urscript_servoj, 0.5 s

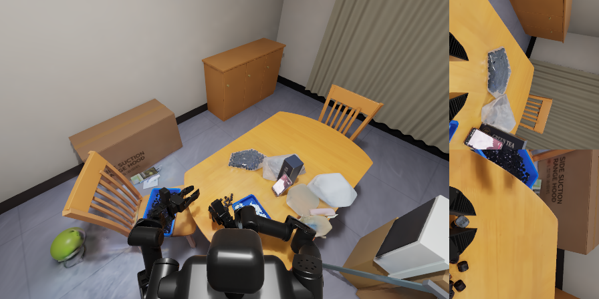R joints -45 -25 67 -122 -78 45 -58, 417 104 70, 68 47 -57, 61 -79 8, 15. L joints -2 15 27 -147 39 77 -30, 448 191 213, 75 -62 -21, -57 -78 26, 39. Camera -62 22 1109, 67 1 -75, 0 -100 -1
servoj([-0.7883, -0.4424, 1.1727, -2.1276, -1.3693, 0.7899, -1.0149]) # right
rq_move(214) # right
servoj([-0.0273, 0.2549, 0.4673, -2.5648, 0.6734, 1.3384, -0.5285]) # left
rq_move(149) # left

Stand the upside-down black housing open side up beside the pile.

servoj([-0.7779, -0.8373, 1.4278, -2.3034, -0.5563, 0.2957, -0.4461]) # right
rq_move(230) # right
servoj([-0.1093, 0.4997, 0.3639, -2.0772, 0.8464, 1.1475, -1.0733]) # left
rq_move(183) # left
